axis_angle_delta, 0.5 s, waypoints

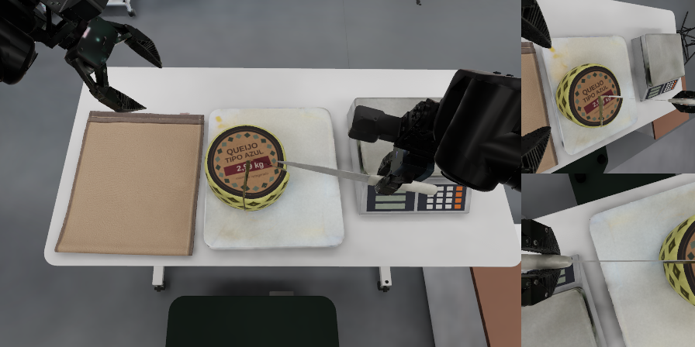R 425 -265 193, 1 7 -100, 97 -26 -1, 16. L 562 189 300, -12 -63 -76, -98 18 0, 94. Camera 170 -9 866, 37 0 -93, 2 -100 1

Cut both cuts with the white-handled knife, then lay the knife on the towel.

right position: 0.5 -0.5 -1.3; rotation: -0.15 -0.26 0.95 0.7; gripper: 0.0
left position: 0.0 0.0 0.0; rotation: 0.97 0.24 0.08 0.1; gripper: 9.5
